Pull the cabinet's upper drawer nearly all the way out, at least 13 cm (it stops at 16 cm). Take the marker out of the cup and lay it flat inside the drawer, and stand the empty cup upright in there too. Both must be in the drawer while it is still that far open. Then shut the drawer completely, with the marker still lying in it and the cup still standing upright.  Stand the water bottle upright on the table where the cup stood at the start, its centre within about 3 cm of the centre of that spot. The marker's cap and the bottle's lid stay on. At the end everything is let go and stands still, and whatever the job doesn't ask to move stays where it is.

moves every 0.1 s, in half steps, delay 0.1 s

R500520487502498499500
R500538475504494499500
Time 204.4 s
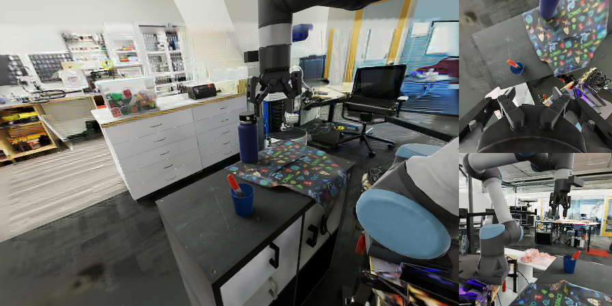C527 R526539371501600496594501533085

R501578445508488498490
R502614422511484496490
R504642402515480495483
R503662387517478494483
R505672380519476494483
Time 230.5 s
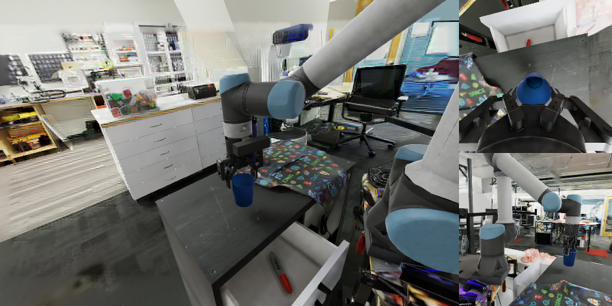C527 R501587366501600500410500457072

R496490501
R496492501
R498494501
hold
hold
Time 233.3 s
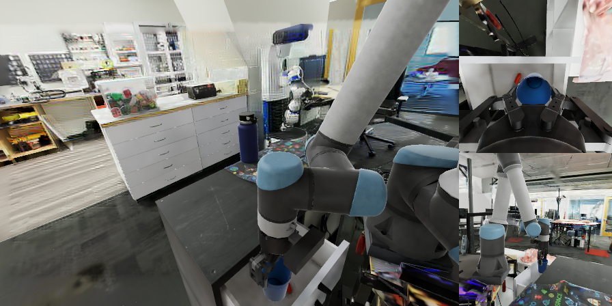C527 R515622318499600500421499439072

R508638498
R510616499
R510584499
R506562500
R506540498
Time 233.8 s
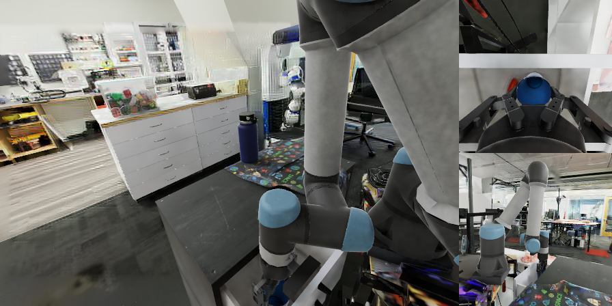C527 R515642318499600500421499439072

R504524499
R502514499499500498514
R502508499499500498513
R502506499499500498513
R502504499499500498513
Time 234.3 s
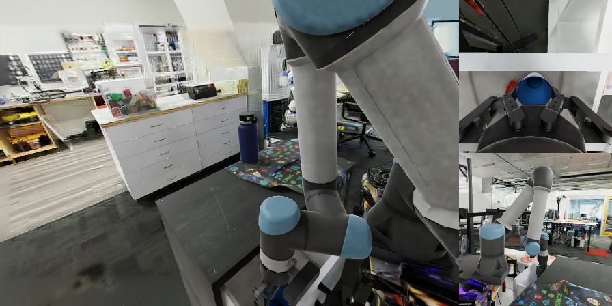C527 R515645318500600500421500439072

R502504499500500500513
R502502499
hold
hold
hold
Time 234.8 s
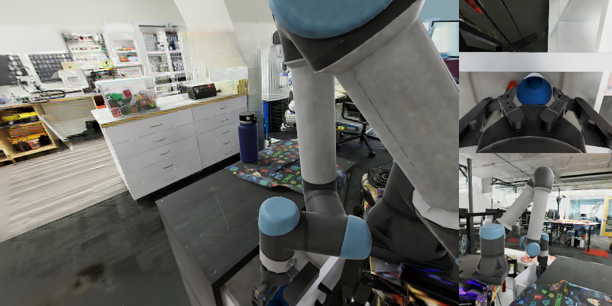C527 R516646318500600500421500439085

hold
R504478499
R503456497
R503420495
R502390493
R504368488
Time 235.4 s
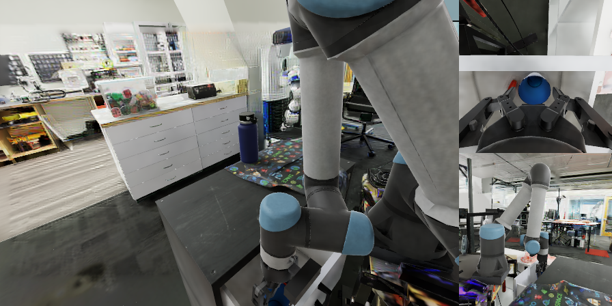C527 R516641317500600500421500439085

R507356483503500501500
R518368458511500507500
R529382434517500513500
R541418407526500521500
R549448387533500525500
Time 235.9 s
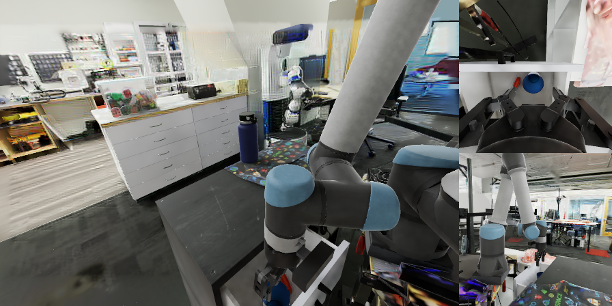C527 R517622313497600503421500439085

R552482382537500528500
R552506382537500528500
R542534404530500526500
R531558427523500520500
R515570457515500514500
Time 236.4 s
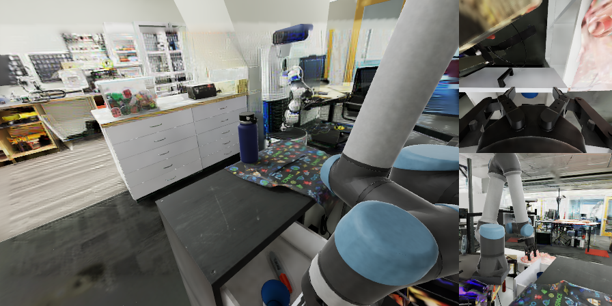C527 R524619297486597520421501439085

R502576480509500510500
R490566501504500505500
R480556517
R478538522
R477522526
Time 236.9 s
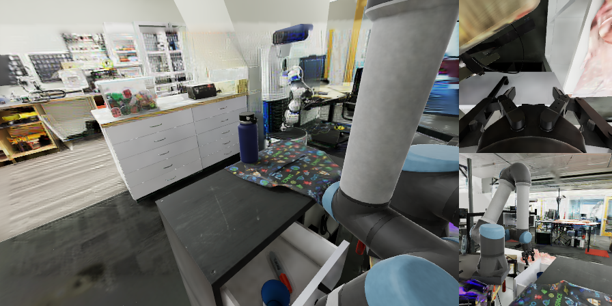C527 R526629293481595526421500439085

R478512524
R481506519
R483502518
R483500518
R480500521
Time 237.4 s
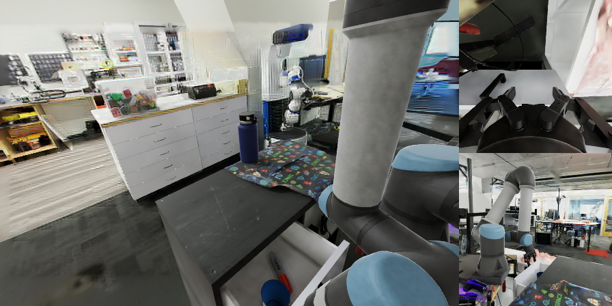C527 R523632296480595526421500439085

R477500526
R469500535
R462500544
R453500555
R448500566
